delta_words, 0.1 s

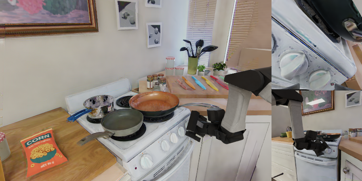R 266 492 718, -52 31 80, 43 -71 56, 74. Camera 438, -2 34 94, 100 7 0

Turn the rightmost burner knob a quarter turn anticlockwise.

R right 1 up 5 away 2 tipaway 1
